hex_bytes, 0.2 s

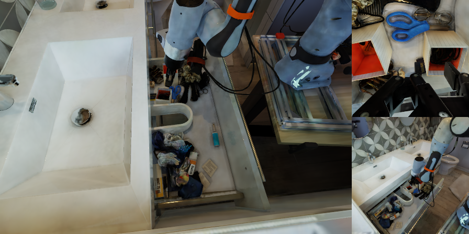R -31 564 460, -19 98 2, -14 0 -99, 35. Camera 435, 0 89 45, 100 0 0

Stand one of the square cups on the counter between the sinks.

7F98027F5800800800982
